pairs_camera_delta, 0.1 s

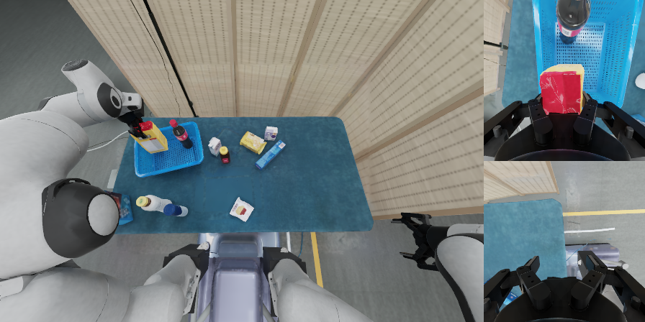R 509 247 485, -1 36 93, -5 93 -36, 85. L -480 -149 733, 0 39 92, 28 89 -37, 59. Camera 841, 1 -37 -93

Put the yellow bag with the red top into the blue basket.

R: position x=+0 y=+0 z=+0 | L: position x=+0 y=+22 z=+53 rotation rx=+0.9 ry=-0.1 rz=+0.4 grip=-39
